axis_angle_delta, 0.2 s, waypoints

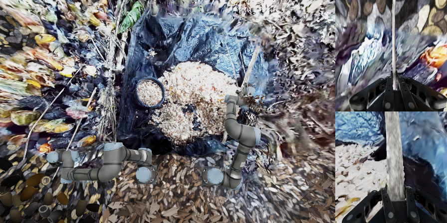R 768 -610 91, 27 -4 -96, -38 -92 -7, 46. L 174 949 303, 22 25 -94, 34 89 31, 10. Camera 13 5 1970, 30 5 -95, 2 -100 -5

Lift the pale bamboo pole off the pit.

right position: 0.0 0.0 0.8; rotation: -0.51 0.41 -0.75 0.2; gripper: 0.6
left position: 0.1 -0.1 -0.3; rotation: 0.50 0.78 -0.37 0.4; gripper: 2.4
